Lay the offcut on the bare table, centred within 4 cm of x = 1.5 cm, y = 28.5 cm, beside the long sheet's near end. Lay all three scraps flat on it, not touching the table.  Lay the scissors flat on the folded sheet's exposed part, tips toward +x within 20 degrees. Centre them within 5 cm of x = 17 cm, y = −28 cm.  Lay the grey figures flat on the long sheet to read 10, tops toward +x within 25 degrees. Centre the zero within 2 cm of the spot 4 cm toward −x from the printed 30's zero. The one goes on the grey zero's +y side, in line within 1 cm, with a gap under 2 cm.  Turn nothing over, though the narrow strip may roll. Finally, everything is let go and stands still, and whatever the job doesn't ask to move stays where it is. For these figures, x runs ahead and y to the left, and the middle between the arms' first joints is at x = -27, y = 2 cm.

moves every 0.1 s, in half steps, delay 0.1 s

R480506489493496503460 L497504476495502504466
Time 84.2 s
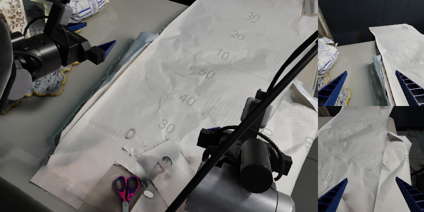C555 R543648333528560575593501465104e502640236 L461645409560526576579501438104e386641300

R459512478485490506460 L492510454489506509466
R450510477483488505460e543492489 L492510443487506512478e455494497
R450510477483490505460e553488487 L492508443487506512495e448490504
R450510477482488503470 L493510440488508513500
R450510477483486505485 L492508443487508512500
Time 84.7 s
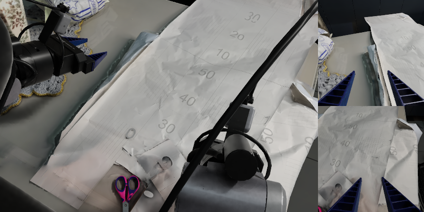C555 R533651327519572567596501471038e508639235 L459648397560539570576501435070e380640299

R450510477483488505500e540488503 L492508443487508512500e465490504
R452510477482488503500e548484502 L492508443489508511500e463488509
R452512477481486501500 L493510440490508513500
R450512477482488503500 L493510440487506512500
R452512477481488501500e598448503 L492508443487506512500
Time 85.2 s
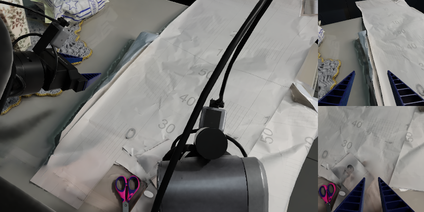C555 R520655321509583556598502481029e517635237 L457651382559553561571501430070e373639300

R453514476482486499500e590444513 L492510443488506513500e482492509
R465522488482486499500 L492510443488508513500e483492511
R476530499481486501500 L494508442490508513500
R508526519479488502500e534466542 L494506444490508513500
R534518531480490499500e547452548 L494508442490506513500
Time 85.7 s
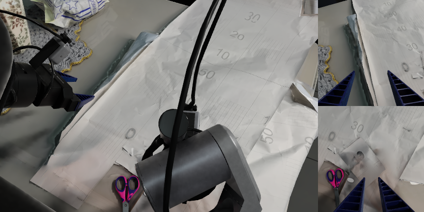C555 R511660317502591541600502492029e533626243 L454655367555566551567502426070e371638301

R554510538481492497500 L494508444489506511500
R548510534480490499500 L496508441489508511500
R549508536480492499500e530446553 L498508442490508513500
R549506536480494499500e531440554 L503510443490506513500e509498527
R554506536481498497500 L513512447490506513500e516498534
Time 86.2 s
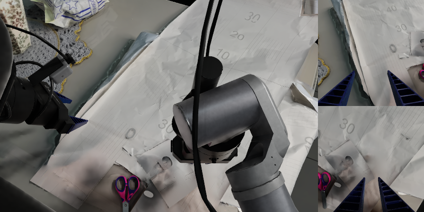C555 R522663326499597525600501501029e541614255 L453658353549577541563501422070e373638302

R551508535481504497500 L518514449491508515500
R546508533488514498500 L534516456490508513500
R546508533497522499500e512462525 L543518463488508513500
R547510535505522496500e518462512 L550518475488508513500e543472595
R554508532506520493500 L554518484491508515500
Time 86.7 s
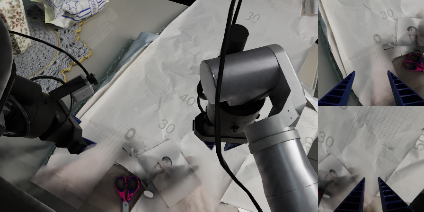C555 R536665336503598517599498490029e542605266 L461663340541587528557499418070e384636314

R548508532507520497500 L554516500493508516500
R548508532507522497500 L556516499493508516500e567458574
R547508535507522497500 L557514503493506516500e569460558
R545508536507522497500 L557514503492506516500
R547506535507522497500e497486519 L558516500491506515500
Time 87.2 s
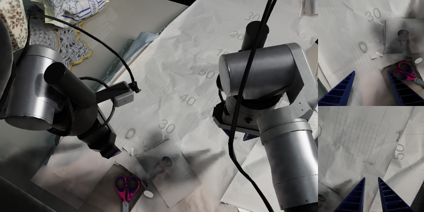C555 R546668343509597522596497473029e542603269 L474666339531593520553501415070e397627331

R546506533507522495500e496484521 L556516501492506516500e570460530
R550508532506522493500 L556516501492506516500e571452532
R546508533507522495500 L557514507493504516500
R527504519504514498500 L533510502495502509500
R525504518503512497500 L529508501497498508500e536466514
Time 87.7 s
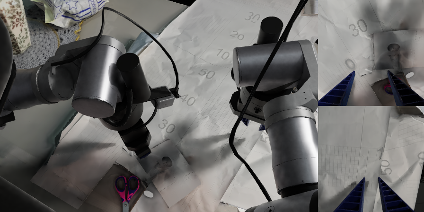C555 R557669352517595525590495456029e540600274 L488670339519597511548500412070e416619336

R529504523503512497500 L532510500497496510500e541458516
R528504521503512497500 L535508505501496508500
R519502510503508497500 L520506501
R513502510502506499500 L515506500500498500500
R515504511502506499500 L518504501504496498500e510472515
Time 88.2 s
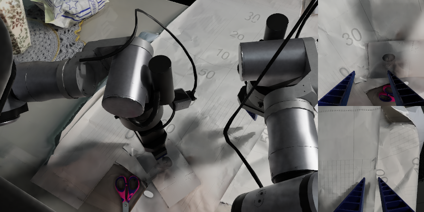C555 R563670356522594526585494448029e538599278 L494672339514599510551501414070e424613337

R515502511501508497500 L519504499e510466520
R512502508501506497500 L513502505504498498500
R510500509502504499500 L510504503502496499500
R511500506502504499500 L512504502504496498500
R510500509501504497500 L513502499e509474511
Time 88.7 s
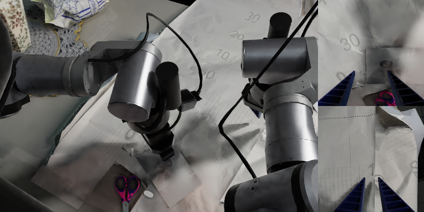C555 R566671358524594526582494444029e536598280 L498673339515598512553502416070e426608339

R510502509501506497500 L513502499501498497500e508470514
R507500506 L506500509
hold
hold
hold
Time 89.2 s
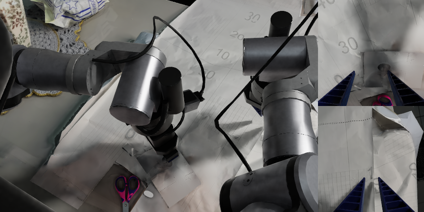C555 R567671359526593525581494441029e535597282 L500674339516598513554502416070e427606340

hold
R502512499501498502495 L500516500500500500495
R502524499501498502495 L500532500500500500495
R501520497501500502492 L497528499501500502492
R500516496501500502492 L497516497501502502492
R503514497501500502492 L499512498500502500492e500492506
R503512497501500502492 L499512498500500500492e500490506
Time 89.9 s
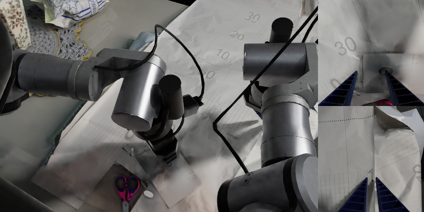C555 R568675359525593527581495442018e534598282 L500678338516598513554502416059e427607340

R499510498500500500493 L498508505503500501492
R499508498500500500494 L497508503501500502492
R499506498500500500495 L495510504501500502492
R499504498498500501495 L493508505501500502492
R500502496498500501495 L492508507501498502492
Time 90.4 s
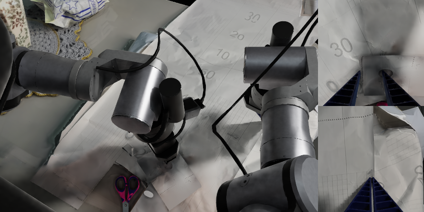C555 R568676360525593527582495442002e534598282 L501679338517598513554502416044e428605340

R500504496 L491506504501500502495
R500504496 L491506504e499490507
L491504504e499488509
L493504503
R499484498500500500506 L493484503501498502506
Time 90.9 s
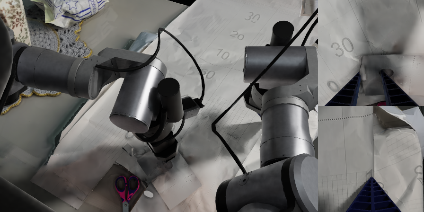C555 R568676359525593527582495442001e534598282 L500679338517598513554502416043e427603342

R499464498 L494466502
R502468504 L503470501
R499484507 L504488498
R500494504
R500494504
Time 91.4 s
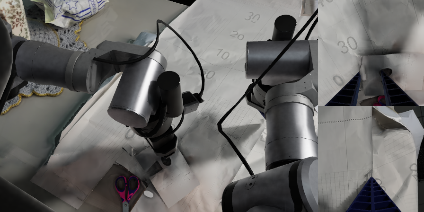C555 R568672359525593527581495442002e535597281 L499675339516598513554503416043e427602342

R502494504
R502494504
R502494504
hold
hold
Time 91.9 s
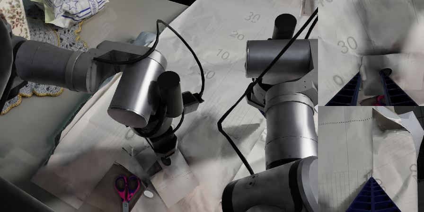C555 R568672359525593527582495442002e536597281 L499675338516598513554502416043e427601343

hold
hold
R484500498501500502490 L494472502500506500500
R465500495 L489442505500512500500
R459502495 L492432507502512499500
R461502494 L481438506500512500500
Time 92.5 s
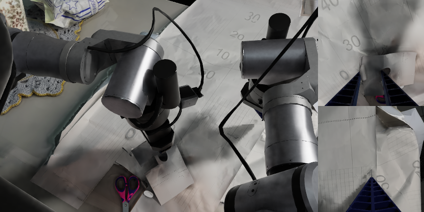C555 R563671358524593527581496442001e536599279 L497666339516598512550503413043e424598346

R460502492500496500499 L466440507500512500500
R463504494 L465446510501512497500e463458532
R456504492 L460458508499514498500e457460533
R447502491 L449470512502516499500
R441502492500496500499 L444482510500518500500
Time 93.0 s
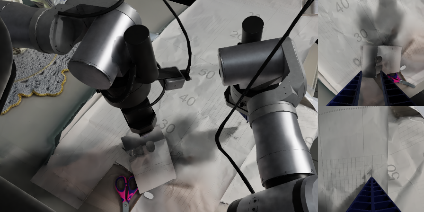C555 R552671357523593528582496443001e537602277 L487654342518598510539502408040e417590352

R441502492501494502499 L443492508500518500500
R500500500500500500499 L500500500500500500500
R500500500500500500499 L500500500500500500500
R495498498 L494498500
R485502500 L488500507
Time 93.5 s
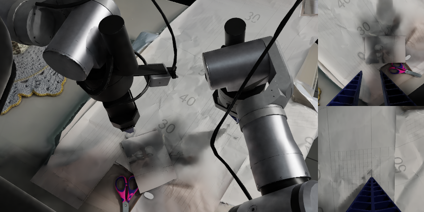C555 R547670356523593528583497444001e537604275 L481653343518598509534503406040e411589354

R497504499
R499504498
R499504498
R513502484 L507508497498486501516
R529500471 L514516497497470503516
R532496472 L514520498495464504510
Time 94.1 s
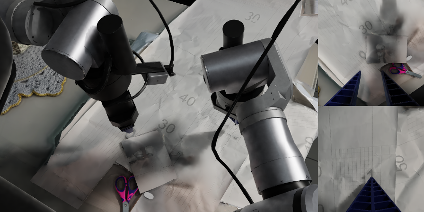C555 R550670353523593528583497444001e538604274 L482654342517598510544501410054e411589354

R520496481 L513518501495466504500e526492494
R514498486 L514518503497464503500e524488495
R514500486 L516516502497464503500
R509500490 L515516500496466502500
R506498493 L514518503496464502500
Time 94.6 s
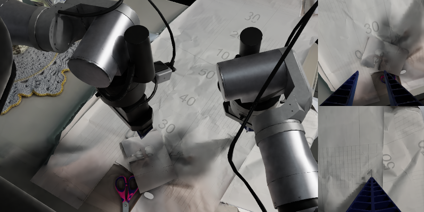C555 R554670349523593528583497444001e541604269 L486659342511599510570499429055e418590352

L513518501494464502500
L513518499494464502500e520496492
L513518501494464502500e519494494
L516518502496466502500
L515518500496464500500
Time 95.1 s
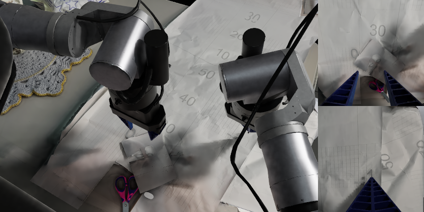C555 R554670349523593528583497444001e542604268 L490663342507599508589497455055e423591349

L515518500496464500500
L513518501496464500500
L515518500496464500500
L515518500495464498500
L515518500495464498500
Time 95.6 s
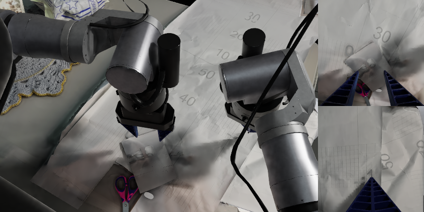C555 R554670349523593528583497444001e542604268 L493667341505600506598496483055e426594347

L513520501495464498500
L514520498495464498500
L513518499495466498500
L511514500497472497500
L509512501497478499500e504498498
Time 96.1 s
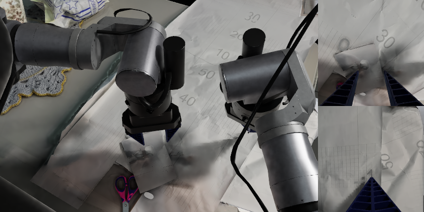C555 R554670349523593528583497444001e542604268 L497671341506600503599493515055e428597345

L506506500500488500500e504494500
L505504502500490500500
L507508501499484498500
L509510501499480498500
L506510500499482498500
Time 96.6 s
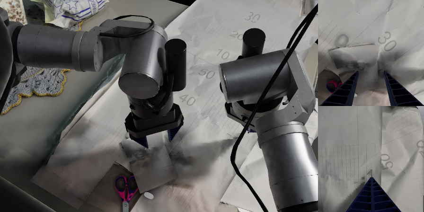C555 R554670349523593528583497444001e542604268 L498673341507600503595493529055e428597344

L504506498499490498500
hold
hold
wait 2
L499514503499502503495
L500528504498502505495
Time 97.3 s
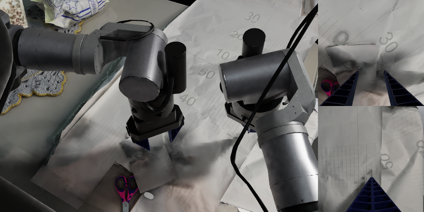C555 R554670349523593528583497444001e542604268 L499675341507600503594492534054e429598343

L497528503498500505492
L495520504498500505492
L497514503499500503492
L500510500500500500492
L500506500500500500492
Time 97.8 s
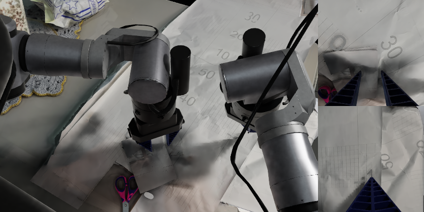C555 R554670349523593528583497444001e542604268 L499679342504600501594495534041e431599341

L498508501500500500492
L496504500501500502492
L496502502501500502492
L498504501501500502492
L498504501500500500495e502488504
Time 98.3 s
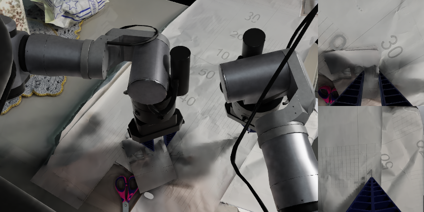C555 R554670349523593528583497444001e542604268 L499679341504600501594496534030e431599342

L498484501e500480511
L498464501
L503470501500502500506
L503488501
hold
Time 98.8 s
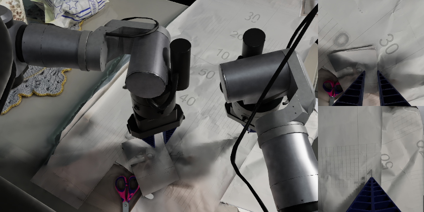C555 R554670349523593528583497444001e542604268 L498675342504600501594496534027e430596343

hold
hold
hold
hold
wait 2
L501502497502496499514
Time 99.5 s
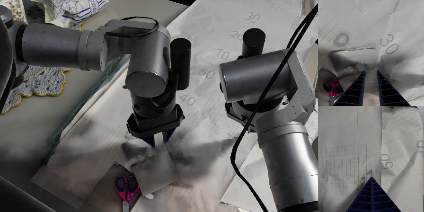C555 R554670349523593528583497444001e542604268 L498675342504600501594496534026e430596343

L503506497503494497514
L500512496503494497509
L498518496503494497500
L500518496
L499516498
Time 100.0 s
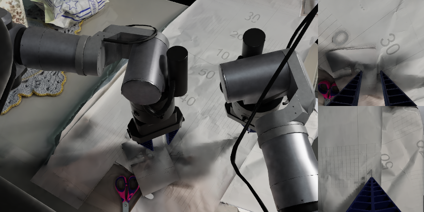C555 R554670349523593528583497444001e542604268 L499677341507600503592492538040e429597343

L500516500
L498514501
L497510499
L500506500
L500506500
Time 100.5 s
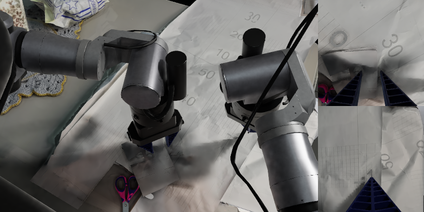C555 R554670349523593528583497444001e542604268 L499679341507600504592492538041e429598343

L500506500
L498506501
L497506499
L497506499
L499506498
L499506498
L498506501
L498506501
L497506499
L497506499
L498506501
L497504499500500500495
L495502498500498500495
L496502500500498500490
L497502499500500500490
L500502500500500500492
hold
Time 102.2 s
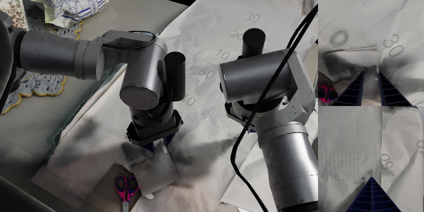C555 R554670349523593528583497444001e542604268 L499679341507600504592492538030e429598343

hold
L500500500
L500500500500500500506
L500498500
L500492500
L500488500
L501490502
L500494500
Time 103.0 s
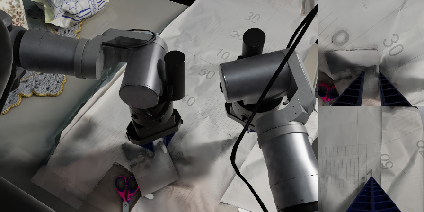C555 R554670349523593528583497444001e542604268 L498678341507600504592492538030e429598344

hold
hold
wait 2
L503492501
L503486501
L501482502
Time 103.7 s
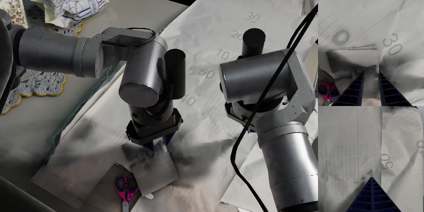C555 R554670349522593528583497444001e542604268 L499676341507600503592492538030e428597344

L500478500
L500486500
L502494499
hold
hold
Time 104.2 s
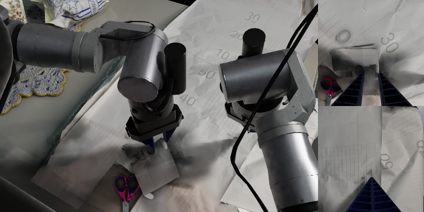C555 R554670349522593528583497444001e542604268 L499674341507600504592492538030e428596345

hold
R480502499 L490472502500506500500
R463502500 L482444503498510501500
R457504500500496500499 L484438509500510500500
R452502500 L471454509500512500500
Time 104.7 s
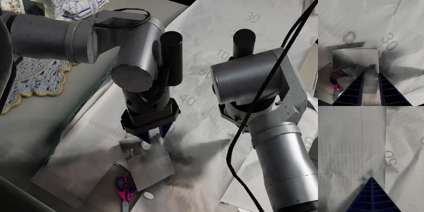C555 R549670349522593528583497444001e541605269 L496665341506600502594493534030e424593348

R444502499501498502499 L453468513500516500500
R435502500501496502499 L443482514500516500500
R439504499 L444490512498516501500
R435504500500496500499 L443496513499516503500
R435504500 L443498514499516503500
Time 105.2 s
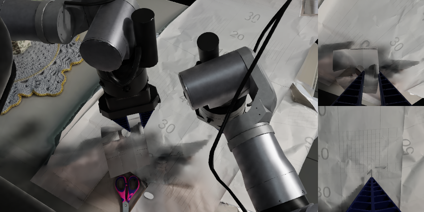C555 R536670349521593529584498445001e538608270 L484660345506600501597494522030e415590353

R437502500499496503499 L443500513498516501500
R437502500 L443502513500516500500
R439502499500496500499 L443502513500516500500
R436500502e490496517 L444502512498516501500
R438500501e490492519 L445502514499516503500
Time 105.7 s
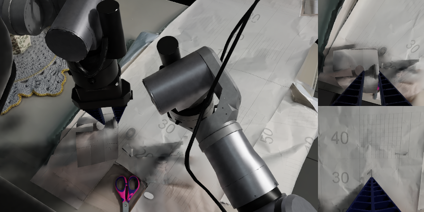C555 R520671348520594529585498447001e533611273 L469660348505600500600495508030e401589356

R439500503502494499499 L444502512499516503500
R438504501 L443500513498516501500
R438504501501496502499 L443502514500514500500
R438508501 L445502514501514502500
R442514500e480496521 L444502512499516503500
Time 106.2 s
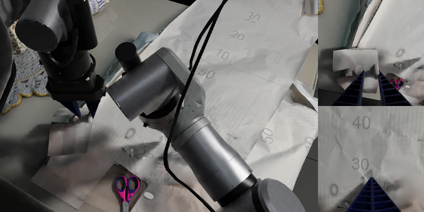C555 R504673348518594530586499449001e528611278 L453660353503600499600497492030e387586357

R455518501500496500499e488490518 L443500513498516501500
R473516502 L443502513500516500500
R483516500 L443502513501516502500
R486516502501498502499 L444502512499516503500
R492516501 L445504514498514501500
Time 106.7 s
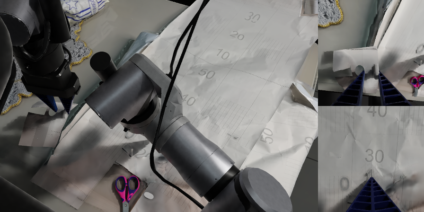C555 R496676348517594530587500451001e525611280 L440660356502600499598498478030e376583355

R496514500e502492506 L443506514500514500500
R496508500e505486507 L444516512501514502500
L449524508499516503500
L463540504499516503500
L475552502501514502500
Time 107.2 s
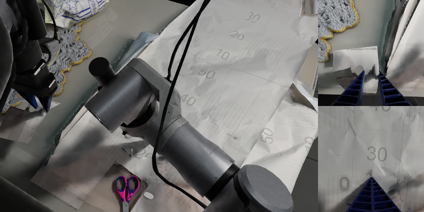C555 R495679348516594530587500451001e526610281 L426665359501600499593499464030e366581352

L491554493499514503500
L499546492498512501500
Re507486506 L506538493498508501500
Re507484508 L501522497
R503498501 L505518496
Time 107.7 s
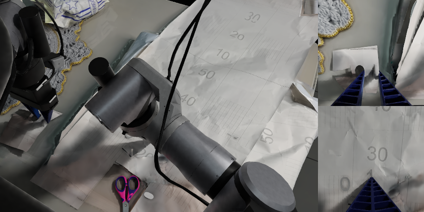C555 R495679348517594530587500451001e526609281 L426675358499600498590500456030e367586352

L504520498
L505520496
L503516497
L503514497
L503514497
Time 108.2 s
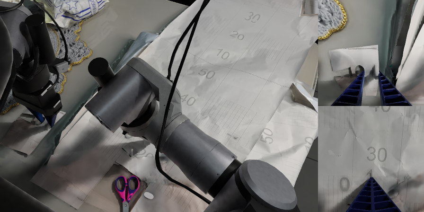C555 R495679348517594530587500451001e527608282 L427678358499600498590500456030e368588352

L504514498
Re505488507 L503514497
Re505486507 L501510497
L499506498
hold
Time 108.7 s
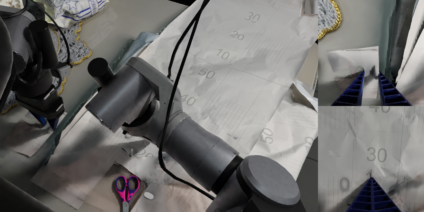C555 R495678348517594530587500451001e527607282 L428680357499600498590500456030e369590352

hold
hold
hold
hold
hold
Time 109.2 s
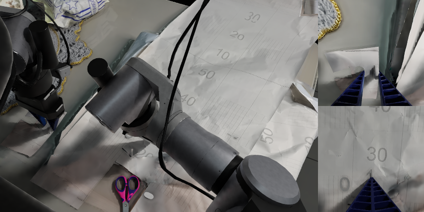C555 R495679348517594530587500451001e528607282 L428681357499600498590500456030e369589352

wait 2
R500494500500500500530 L500494500500502500514
R500488500500500500530 L500488500500502500510
R513476501498510501521 L517466489502512499505
R525466503496522502500 L537450479502522499500
R528466506496522502500 L544450476501522497500
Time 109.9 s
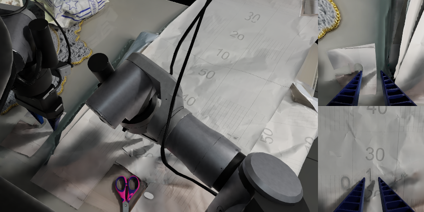C555 R497674348518594527584500445030e528605283 L431676355499600498586500449040e371588353

R531476502497526503500 L543460474501526497500
R537482500495534504500 L544466471502532499500
R539488501494536507500e509474507 L551474466502536499500
R538492504496534506500e510472509 L549480467502534499500
R545494503497534503500 L549488467502534499500
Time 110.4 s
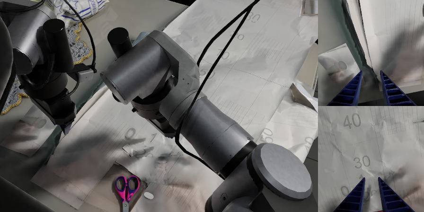C555 R506670348520596519565501424030e529601285 L442668347499600499570500428040e382588356

R539498501496534506500 L549492467504536498500
R539498501496536506500 L547496468501534497500
R541500500496536506500 L547498468501534497500
R539500501497536508500 L548502470502534499500
R541500500497536508500e511482500 L548504470502534499500
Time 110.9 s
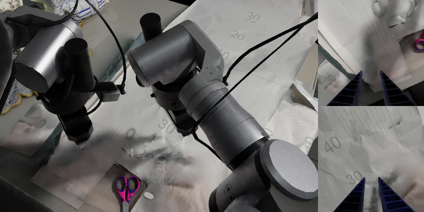C555 R515670348518598510539502408030e531599285 L455668338501600500544500410040e395591356

R541502500499536507500e513482499 L546506470502534499500
R544502502500536504500 L548506470502534499500
R539504499499536507500 L548504470502532499500
R539504501499536509500 L548504470502532499500
R539504501501536508500 L548504470502534499500
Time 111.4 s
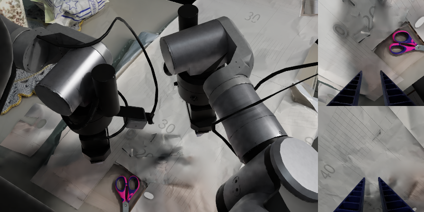C555 R524670349515599504511502401030e533596285 L466670330502600501518500402040e408593354

R539506499501536508500 L548504470501534497500
R538506498501536508500 L548506470501532497500
R540506497501536508500 L548506470501532497500
R540506497501536508500 L548504470501534497500
R540506497501536508500 L549504471502534499500
